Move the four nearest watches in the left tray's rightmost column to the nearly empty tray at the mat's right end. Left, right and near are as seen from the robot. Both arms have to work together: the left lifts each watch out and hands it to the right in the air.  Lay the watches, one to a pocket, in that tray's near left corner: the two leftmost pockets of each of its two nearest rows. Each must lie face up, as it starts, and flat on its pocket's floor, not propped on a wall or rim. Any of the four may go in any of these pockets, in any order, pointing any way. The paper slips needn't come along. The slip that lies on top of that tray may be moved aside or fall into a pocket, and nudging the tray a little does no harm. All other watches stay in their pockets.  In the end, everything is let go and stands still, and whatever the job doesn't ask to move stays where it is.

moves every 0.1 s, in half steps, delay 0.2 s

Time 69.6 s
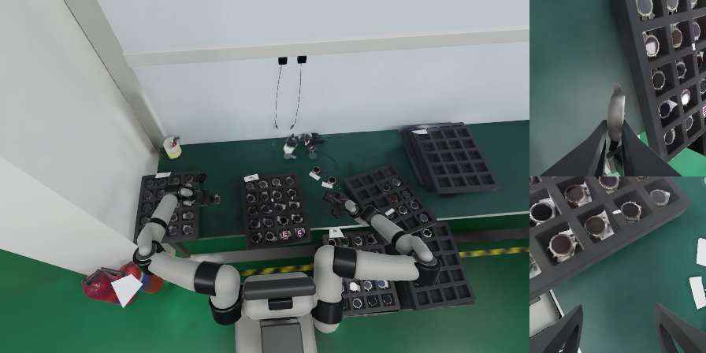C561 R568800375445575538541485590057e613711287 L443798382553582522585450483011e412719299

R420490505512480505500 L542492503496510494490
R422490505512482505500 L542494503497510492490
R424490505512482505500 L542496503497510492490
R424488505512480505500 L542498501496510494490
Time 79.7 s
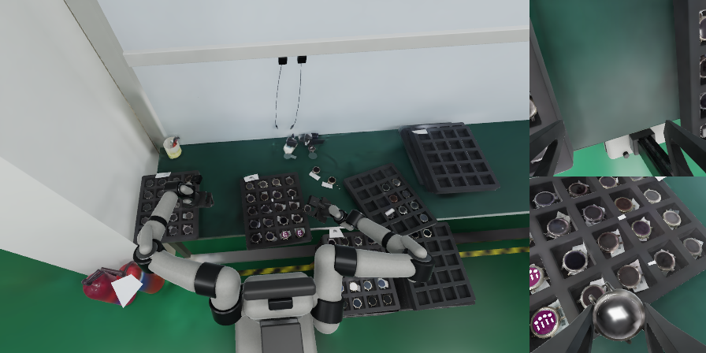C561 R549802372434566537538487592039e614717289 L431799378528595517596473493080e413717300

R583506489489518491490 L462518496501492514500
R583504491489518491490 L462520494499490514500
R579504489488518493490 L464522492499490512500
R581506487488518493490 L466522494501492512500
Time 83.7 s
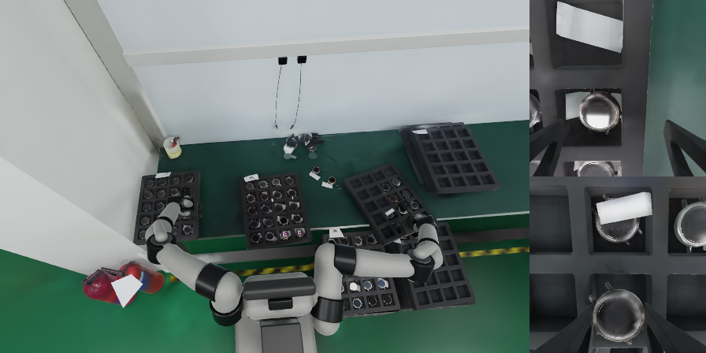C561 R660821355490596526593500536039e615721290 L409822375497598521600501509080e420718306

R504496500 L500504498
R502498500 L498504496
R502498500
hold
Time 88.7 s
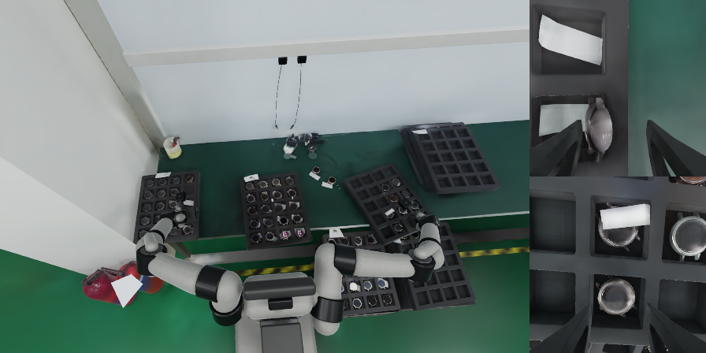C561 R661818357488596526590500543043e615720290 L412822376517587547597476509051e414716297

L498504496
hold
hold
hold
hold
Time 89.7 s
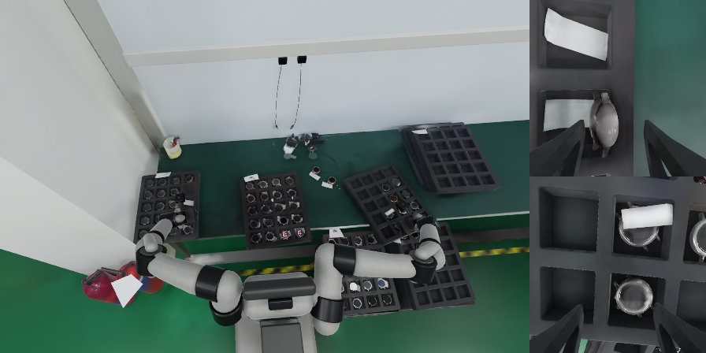C561 R656817355484595525589503545057e614716289 L411823375517587546597476509044e414716297

R439470516512486503500 L486504499500500500490
R437476514512486503500 L492506499500500500489
R437476516512486503500 L496508502500502500495
R435476518512486505500 L498510502
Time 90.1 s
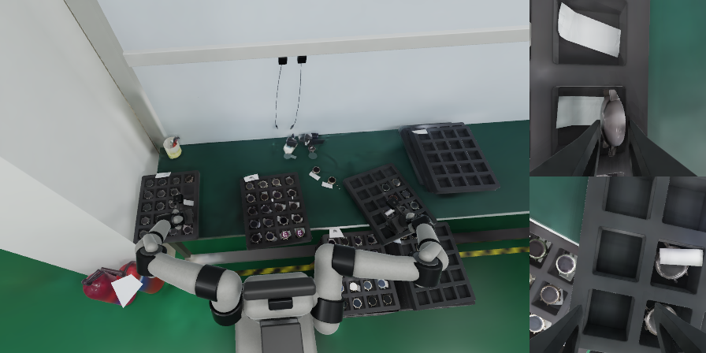C561 R642812357478593529584502554057e613709285 L408824374517587546597476510021e414716297

R435478518512486505500 L496516502
R435480516512486503500 L498516500
R435482516512484503500 L500516500
R500500500500500500500 L500500500500500500500
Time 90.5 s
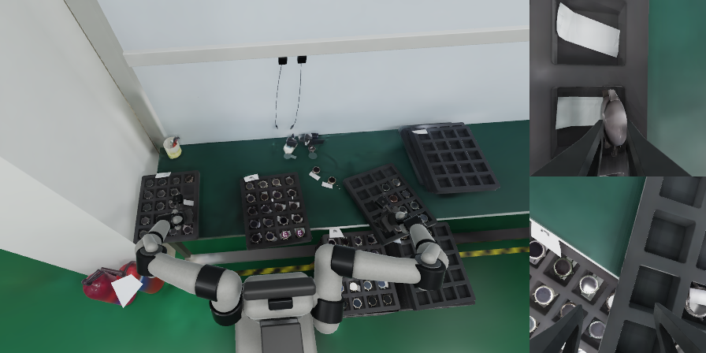C561 R628808359471590533578502563057e612705283 L408824374518587546596475510017e414717297

R500500500500500500500 L500500500
R500496502
R484498505
R496498506 L506498502
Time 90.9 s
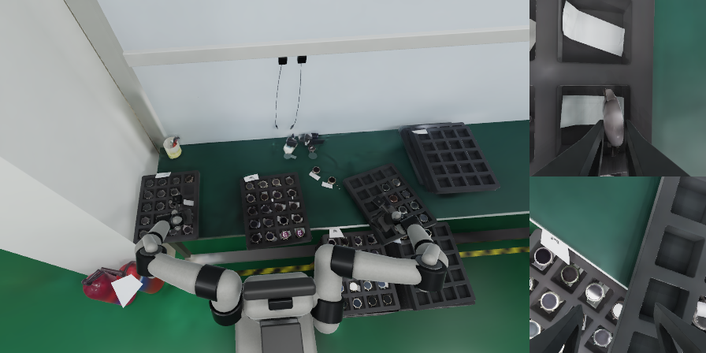C561 R624807360470589534576502565057e612704282 L408825374517587546596476510017e414717297

R500498504 L506498502
R500500504 L504500502
R500500504 L500500500
L496500500
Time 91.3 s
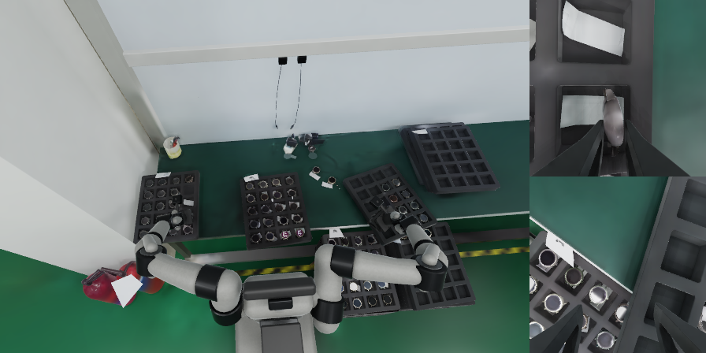C561 R623807360469589533576502565057e612703281 L408825374517587546596476510017e414717297

L498504502
L498506504
L502506504500500502490
L504502504502500502490
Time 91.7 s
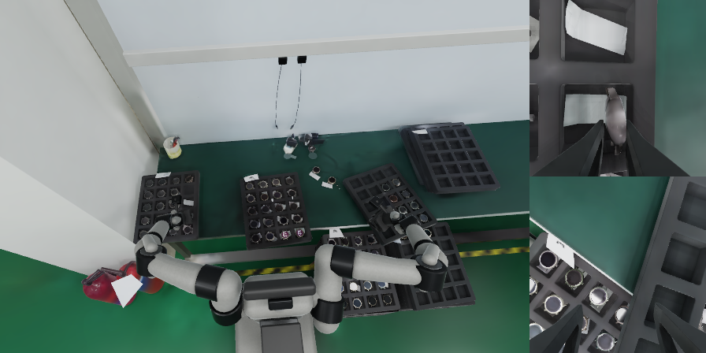C561 R622807360468589534575502566057e612703282 L407825373517587546596475510017e414717297

L504500504502500500494
L500500504
hold
hold
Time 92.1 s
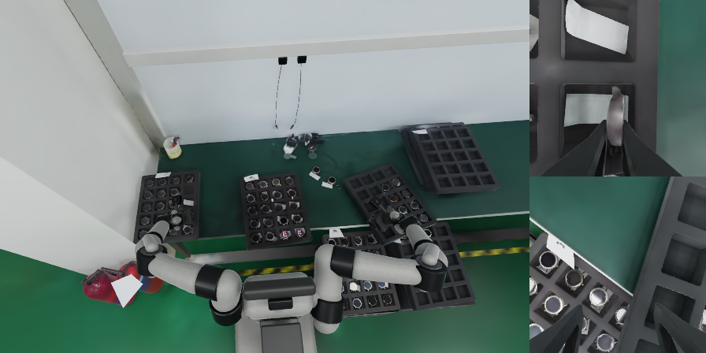C561 R622807360468589534575502566057e612703282 L407825373517587545596476510011e414717297

L502494504
L500490502
L494472502
L494458500
L488442499
L488440497
L490462497
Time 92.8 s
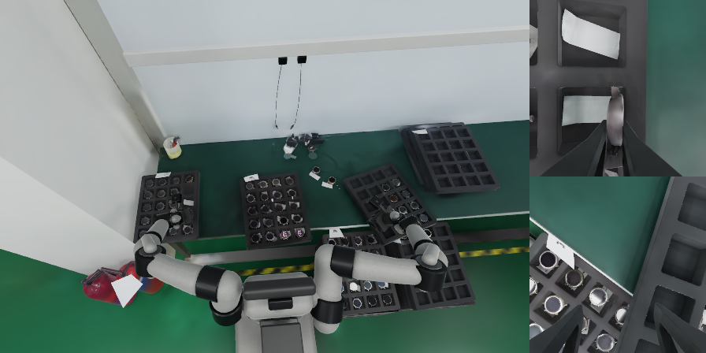C561 R622807360468589534575502566057e612703282 L408821374518587546596475509011e414715296

L490486495
L495500492
L495502492
L494500494
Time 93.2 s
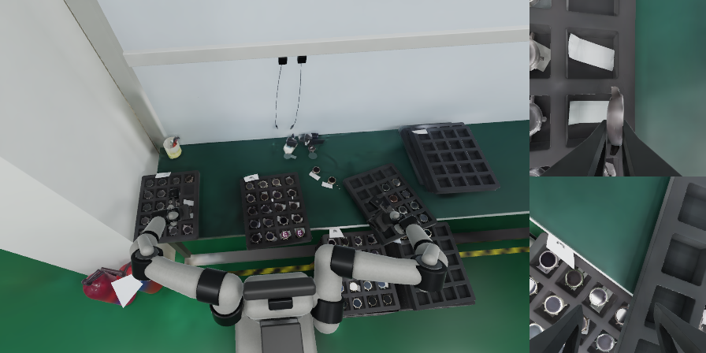C561 R622807360468589534575502566057e612703282 L407814376518586547597475509011e414711293

L496498496
hold
hold
hold
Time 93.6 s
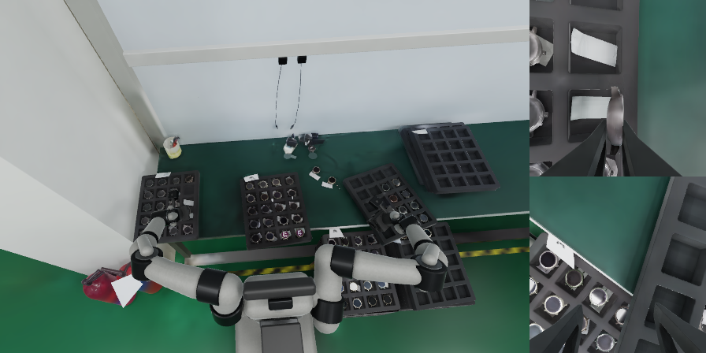C561 R622807360468589534575502566057e612703282 L406814374517587547596475510011e414711293

hold
R482494501502496502500 L502490502
R466490500504494502500 L504480502498502500490
R446486503508490502500 L512468505498506496490
R439482506510488503500 L518462507498510494490
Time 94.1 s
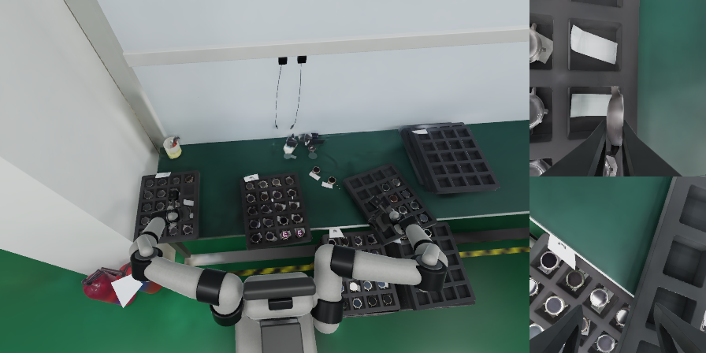C561 R620807360467588534574502567057e612703281 L407813374518587546596475510011e414710293

R437482508510486505500 L526464508499510492490
R435482510510486505500 L530468508499510492490
R435486510510488503500 L536472508497512492490
R435486512510488503500 L539472512499512492490
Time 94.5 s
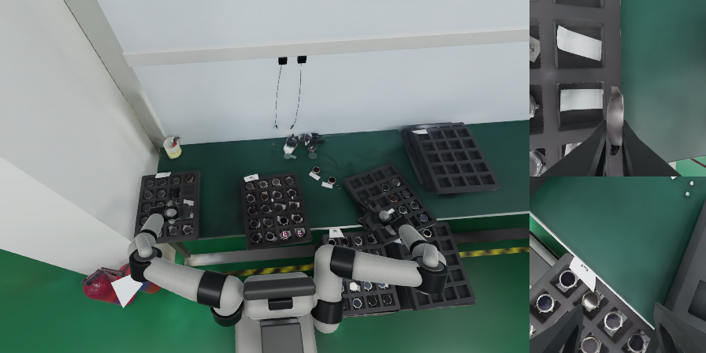C561 R608805361461585535568501573057e611702280 L409809373522588542596472507011e414708292

R435488512510486505500 L543472515499512492490
R433490512510486505500 L547476515499514492490
R427492511510486505500 L547478515499514492490
R425490513510486505500 L547480513499512492490
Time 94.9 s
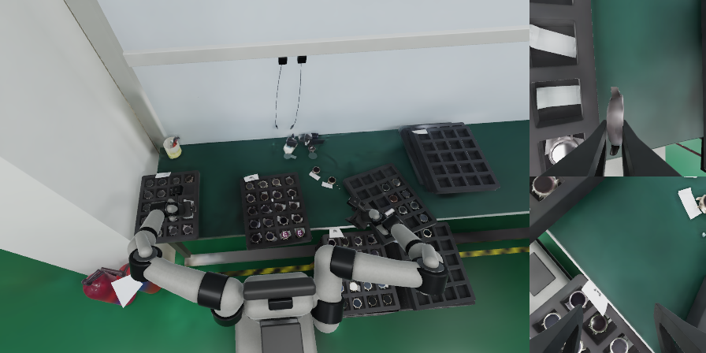C561 R594802363455581537560497580057e611701280 L416804373531588537594466501011e415705292

R429490514510486505500 L547480513497512492490
R429490514510486505500 L549482513497514492490
R429492514510486507500 L549482515499514492490
R429492514510486507500 L545484513499512492490
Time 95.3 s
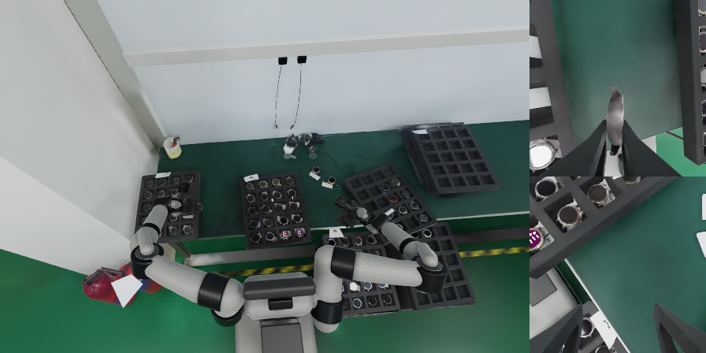C561 R579800366449578537552494585057e612703281 L425801374538587531592461496011e416705294

R429490516512486505500 L543486513499510492490
R427490515512486505500 L545486513499512492490
R427490515510488505500 L545488513499512492490
R429490518510488505500 L545488513498512494490
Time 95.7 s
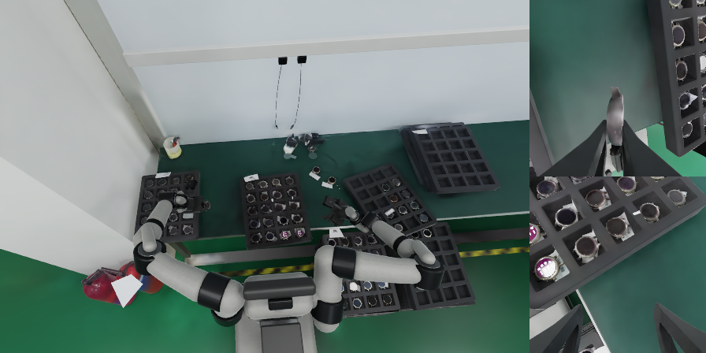C561 R565800367442573536543490590057e612707284 L433799375546585526589455490011e418705297

R429488518512486505500 L545488513496512494490
R429488518512486505500 L547488513497512492490e503512518
R429490516510486505500 L547490515499512492490e503514516
R427492515510486505500 L546498507497510492490
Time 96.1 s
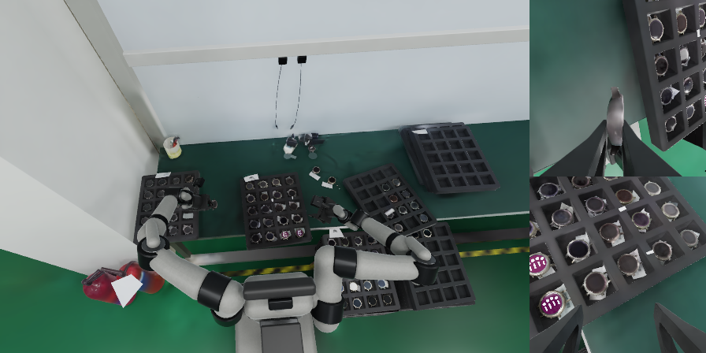C561 R550798370436568534534486593057e613713288 L441797376551584520586451486011e419705300

R427492515510488505500 L546508499495512492490
R427490515510488507500 L548506503495512492490
R427492513510486507500 L546502507497512492490
R429494516512486505500 L548500509497512490490
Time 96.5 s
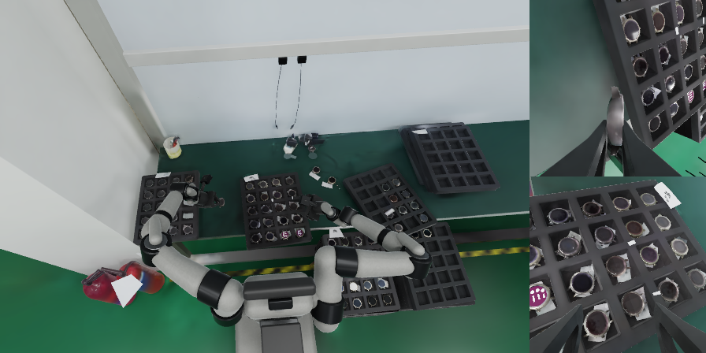C561 R538797372431565532527481595057e613719292 L449796378556581515582447481011e420707303

R429494514510488505500 L548504509497510490490
R433496516510488505500 L548508507497510492490
R435496518510488505500 L546510505497512492490
R433498516510488505500 L546510507497512492490
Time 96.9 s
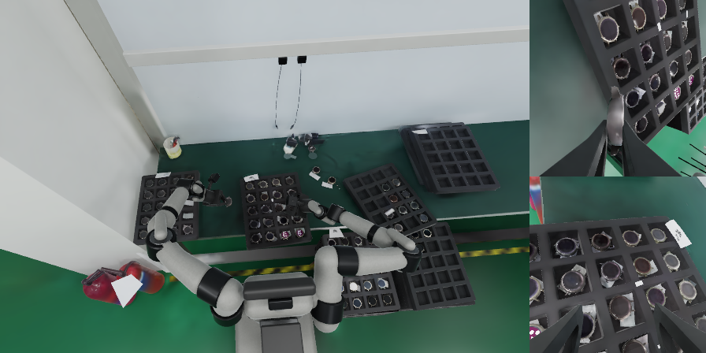C561 R520795374424559528516475596057e610728299 L458797378562578508577441477011e423709307

R431498514508488504500 L540512506496508494490
R431500512508486504500 L536514504
R431500514508486504500 L528514504
R431500514508486504500 L522512505
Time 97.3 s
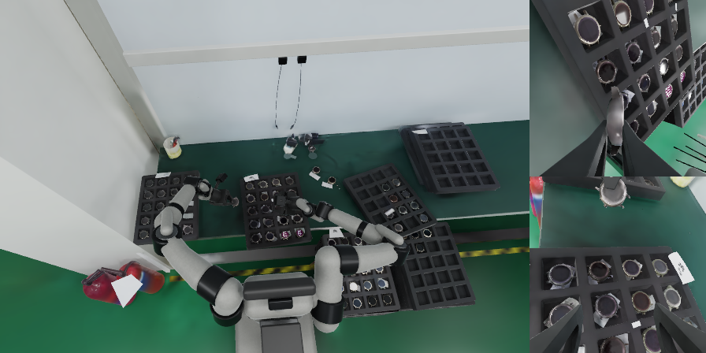C561 R507794376420554525508469595057e606738306 L465799379566575502573437474011e425712311

R429500512508486506500 L514506505
R431502512510488507500 L510500507
R433504510508488504500 L508498506
R441504508506488504500 L508498506
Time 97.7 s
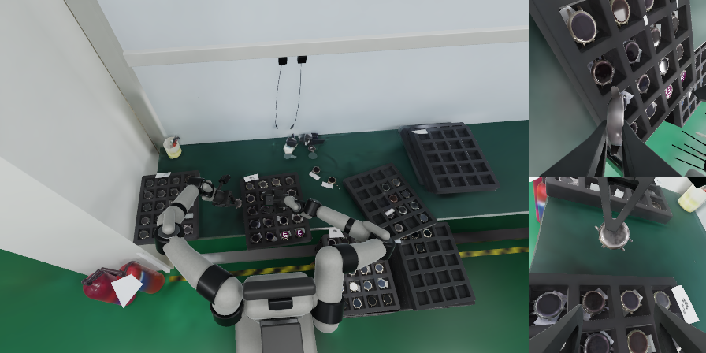C561 R494795378416551521501464593057e600745312 L467801378566576501573437475011e426713312

R454504505504490504500 L507498508
R466508506 L506498506
R474510504 L504500504
R478508505
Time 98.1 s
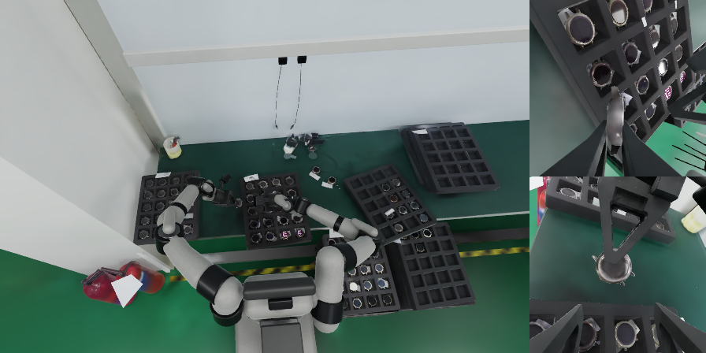C561 R482796380413547516495459591057e592752317 L468801379566575501573437474011e426714313

R484508507
R490510505
R492510503
R492512503
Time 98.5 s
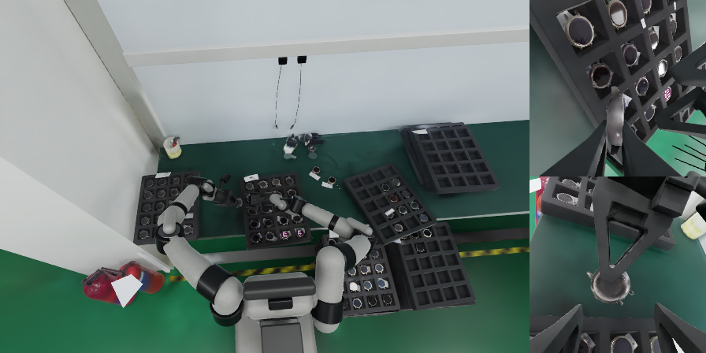C561 R477795381413546516494458590057e589755319 L468801379566575501573436474011e426714313

R492514503
R492514501
R494512502
R498510500
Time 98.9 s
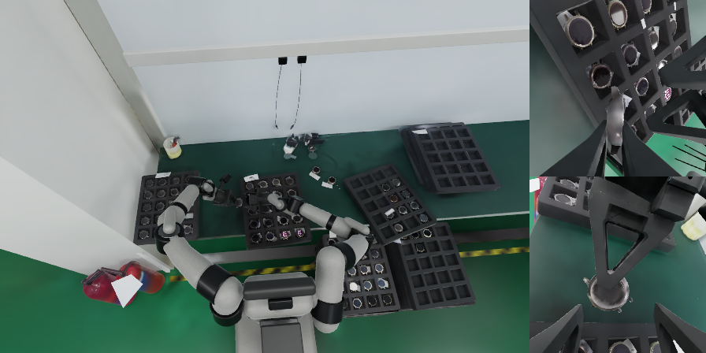C561 R475796381413546516494458590057e587756320 L468801379566575501573436474011e426714313

R502510500
R504510500
R504508502
R504508502
R504506502
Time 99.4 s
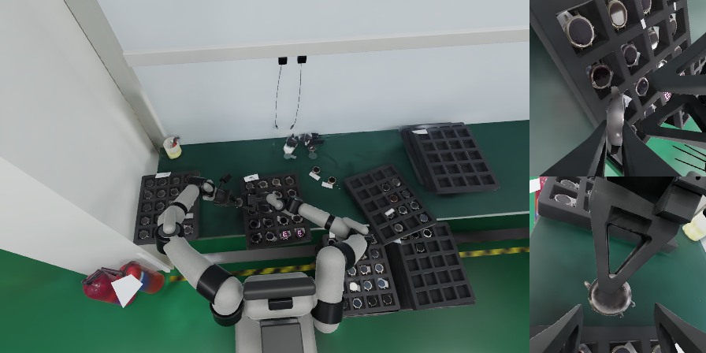C561 R474797381413546516494458591057e586757320 L468801379566575501573436474011e426714313

hold
hold
hold
R492506498499500510500
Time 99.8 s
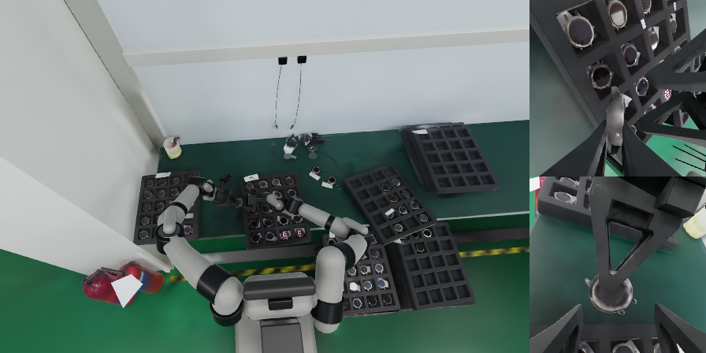C561 R474798381413547516495458591057e586757320 L468801379566575501573436474011e426714313

R484510493499502518500
R483512491497502520500
R490500499499504514500
R492494507501504508500
R487490509
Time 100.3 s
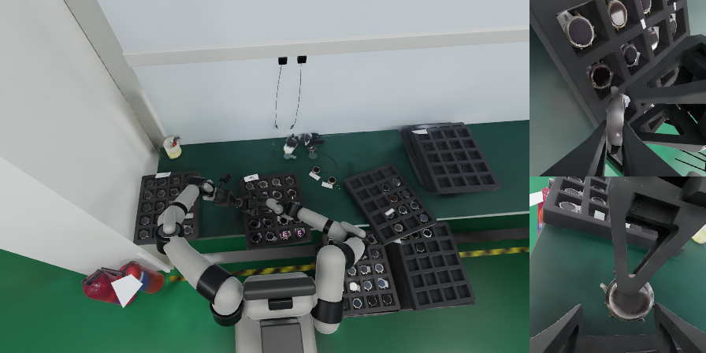C561 R472802378409540515498461592057e585762318 L468801379566575501573436474011e426714313

R485490511
R489492509
R491496509
R491496509
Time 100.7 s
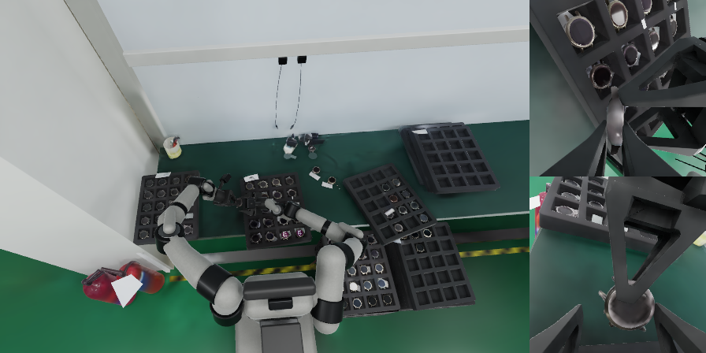C561 R469802379409538515499461592057e583764318 L468801379566575502573437474011e426714313

R494494508502500502487
R496494506502500502487 L504498498
R498494504502500502477 L504496498
R496492502502500502484 L504496498
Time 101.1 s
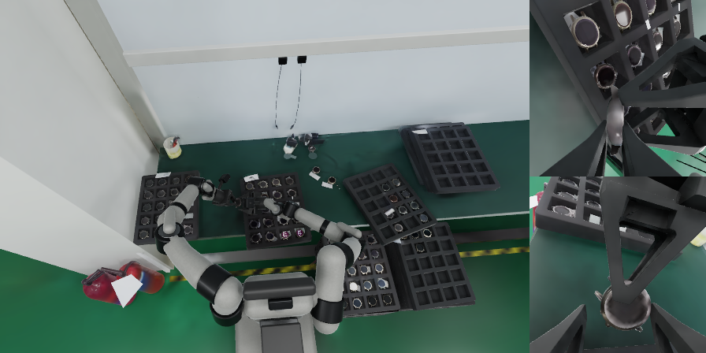C561 R469802380409538516500461592047e582764319 L467802379565576502574437475011e426714313

R496494500502500502489
R496494500502500502490
R496494500502500502490
R496494500
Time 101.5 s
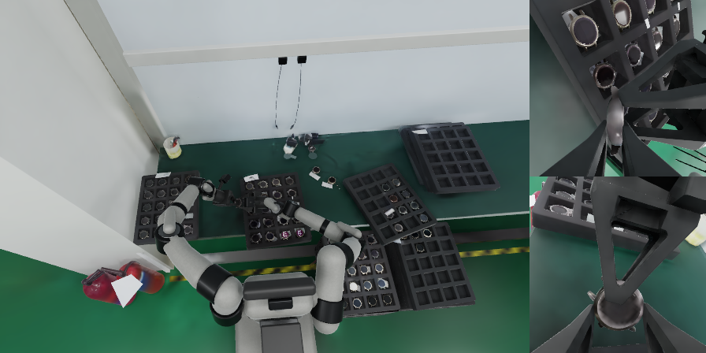C561 R469802381409538516500460592039e582764319 L467802379565576502573437475011e426714313

R498496500
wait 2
R498498500500500500515
R498498500500500500515
R500500500500500500512
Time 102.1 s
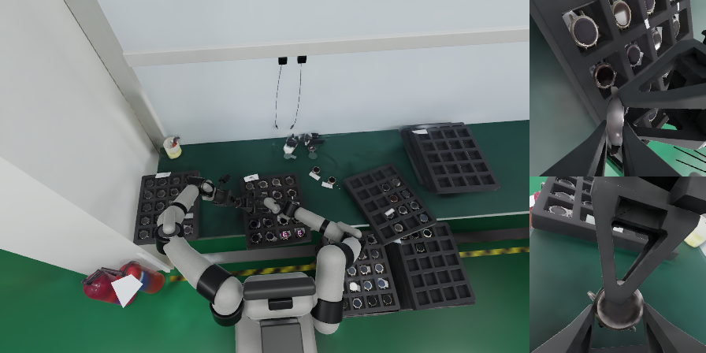C561 R469801381409537517500460591040e582764319 L467801379565576502573437475011e426714313

L496504500
R506506500 L484506503
R504504500 L486506503
L490506501
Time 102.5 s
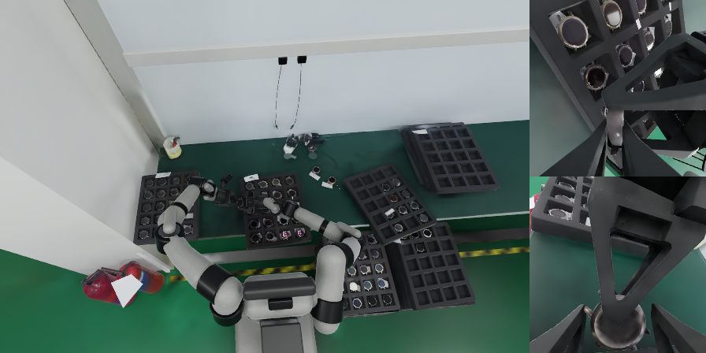C561 R468801381408536516500459591053e582764319 L470801379567574501572435474011e426714313

R500502502510492495500 L492504501
R496502504521484491500 L496502500
R494506502512488493500 L496502500
R488500499504494498500
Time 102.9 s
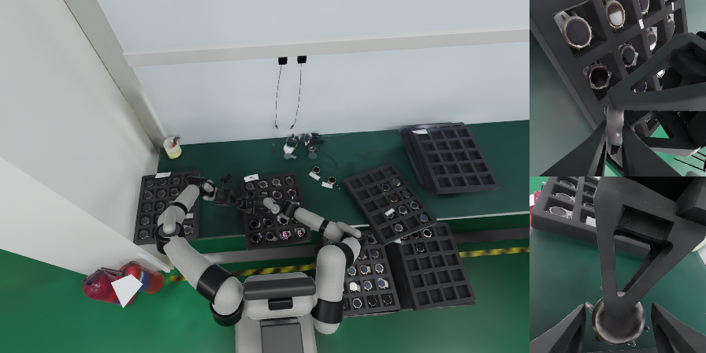C561 R468801381408537516497455589053e581764319 L469801379567575501572436474011e426714313

R490502495500496500491
R496504496498496498491
R498502498498498498479
R498500498500498500483
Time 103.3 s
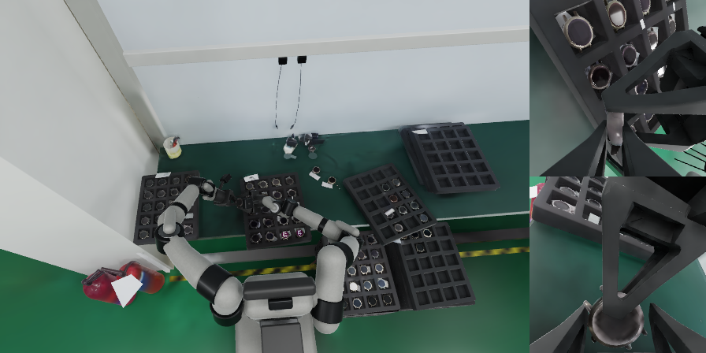C561 R467802381409538514494451587047e580764320 L469801379566575502573436474011e426714313

R496498498500498500486
R498498500498500500488
R498498500498500500488
R498498498500498500488
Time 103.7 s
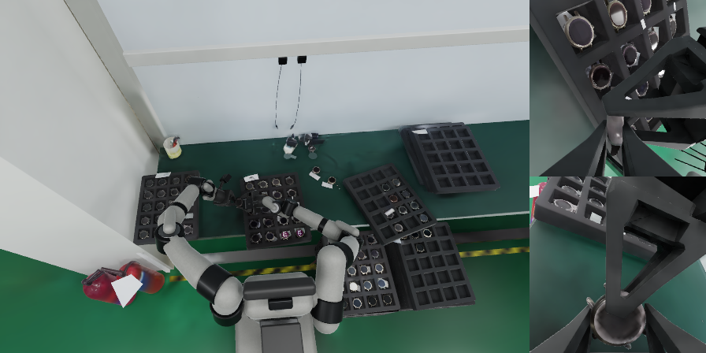C561 R467802381409538514493451587041e580764320 L468801379566575502573436474011e426714313

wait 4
L500500500500500500514
L500500500500500500513
L500500500500500500511
R502500502500502500490
R502502502500502500490
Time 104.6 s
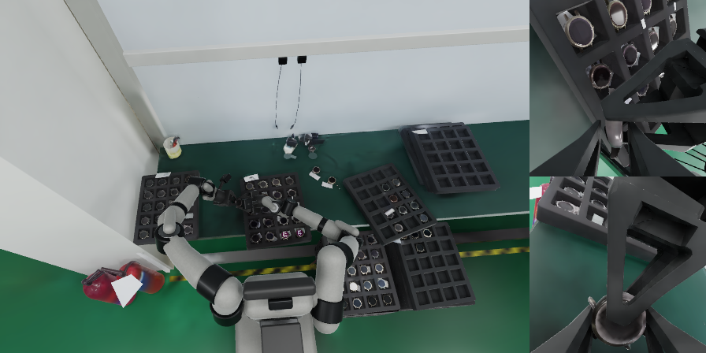C561 R466802380409538513492452587039e580764321 L468801379566575501573436474022e426714313

R502502504500502500490
R502502502
L496496500500500500507
L494492500500500500507
L484482501500500500510
L472470500502500500507
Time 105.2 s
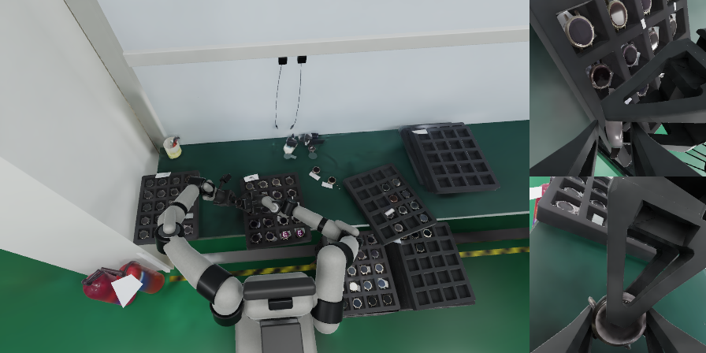C561 R466802380409538513492452587039e580764321 L468801379566575501573436474027e426714313

R518496499 L470470500502500500519
R534490496 L472476500500498502516
R558490496 L472482496500496504523
R570490496 L466480494501496508516
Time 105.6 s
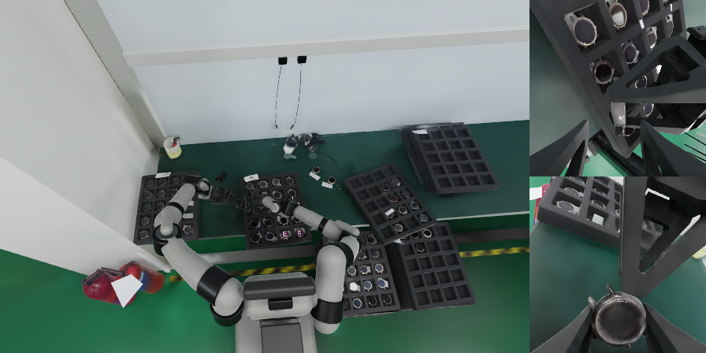C561 R468802380409539513492452588039e581763320 L464797379566575502573436474045e425711311

R576492497 L457484489501492512525
R578492499 L459488487501492514518
R576494497498506498490 L459498481499492514510
R576498497492512496490 L457498483499490514500
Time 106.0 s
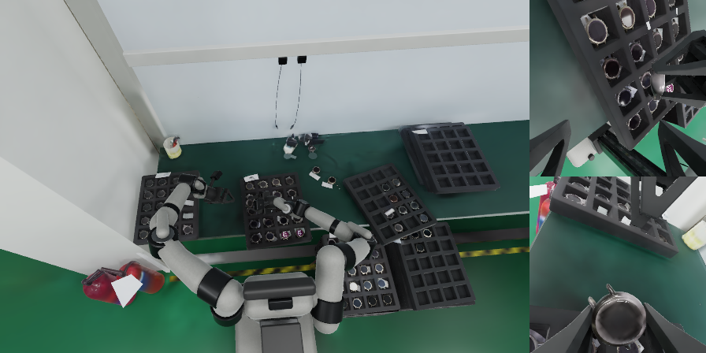C561 R481801379409539513492452588039e591758316 L458793379562578506577441475074e424708308

R576498497490518493490 L459500483499490514500
R578502497489520491490 L459502481499490514500
R578500497489520491490 L459506481501492514500
R576502495487520491490 L459506483501492514500
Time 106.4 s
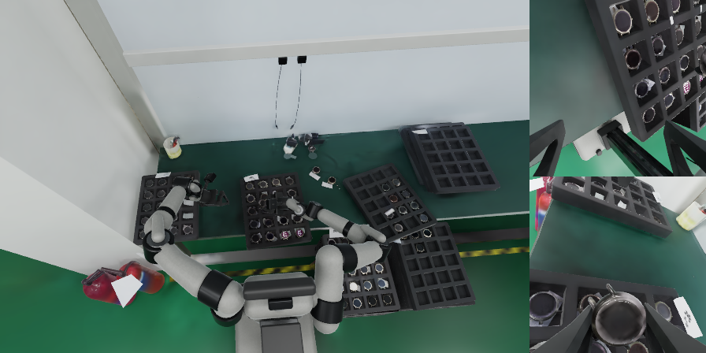C561 R496800378411542519499457590039e600750310 L451793376554584509584449480080e422705304

R577504493487520491490 L461506486501490514500
R577502493489520491490 L463506486501490514500
R577502493487520491490 L463510484501492514500
R577504493487520491490 L461510484503492514500
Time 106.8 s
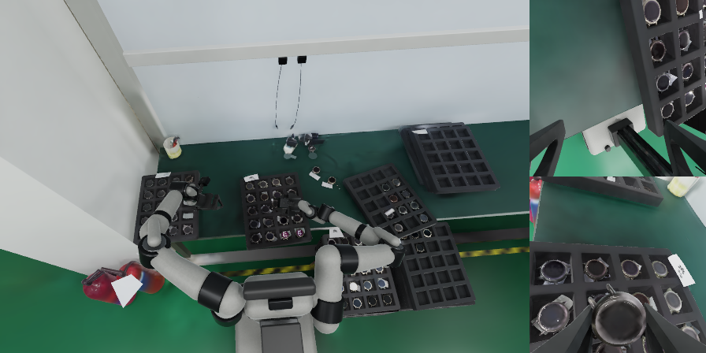C561 R511800377417549527510466593039e607741305 L443795372544589512589458485080e420703300

R576502495489520489490 L463512484503490514500e485500477
R575504493487520489490 L463512484501490514500
R574502495487520491490 L463516482501490512500
R576502495489520491490 L465516484501490512500
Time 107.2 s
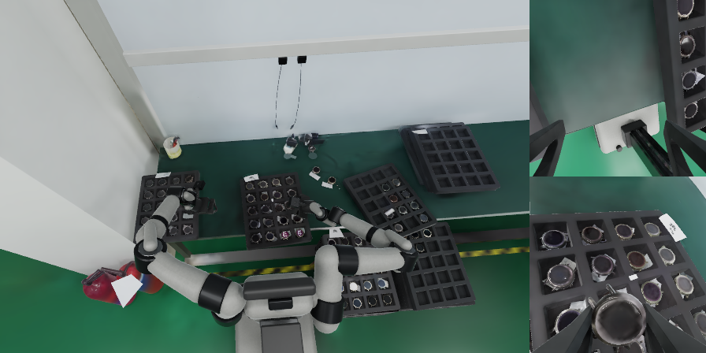C561 R526801376425557533522474594039e611731299 L436797369534593515594468490080e419702296

R577502493489522491490 L463518480499490514500
R575502493487522491490 L463518482501492514500
R573502493487520491490 L467518482501492512500
R575502493489520491490 L465520482501490514500
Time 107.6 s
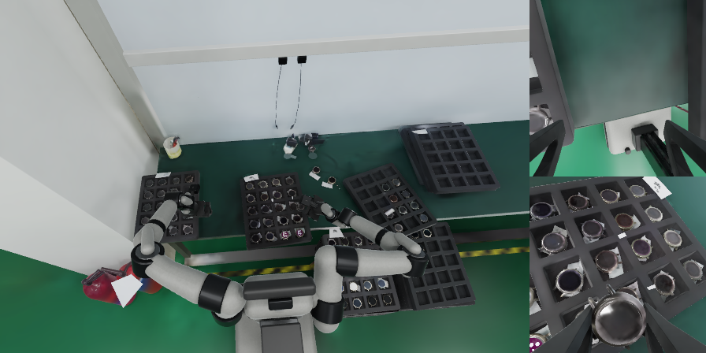C561 R541802375433564538535482592039e613722293 L429800367524596518597477495080e417702294

R575504491486520493490 L467520482501490514500
R575504493486520493490 L469524480499492512500
R575504493487520491490 L469526480499490512500
R581506491485520491490 L467526482501490514500
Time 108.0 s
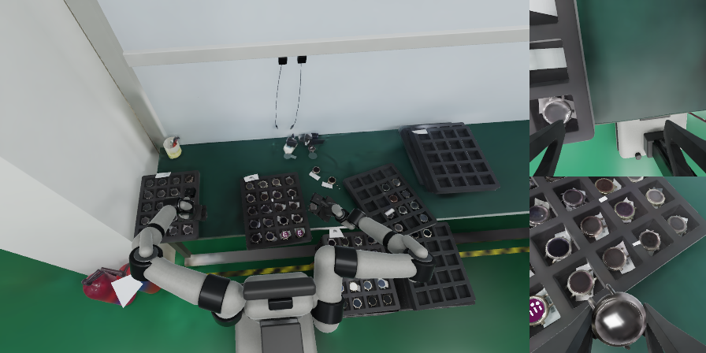C561 R555802374442571541547488587039e613715289 L422803364513597520599486501080e416703292

R579506489485520491490 L471528482499492514500
R579506491487520491490 L471530482499490512500
R577506491487518491490 L475534484499492510500
R577508491484518493490 L475536484499494508500
